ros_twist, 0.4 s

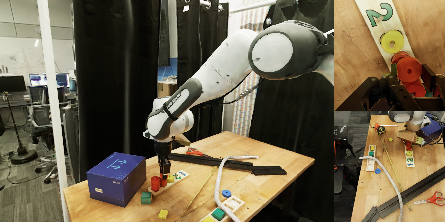R 674 -6 68, 0 0 -100, -87 48 0, 36. Camera 143 480 537, 70 -67 -24, -70 -71 -2

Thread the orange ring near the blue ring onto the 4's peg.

twist: {linear: {x: 0.004, y: -0.001, z: -0.005}, angular: {x: 0.00, y: 0.00, z: 0.00}}
gripper: {position: 0.026}
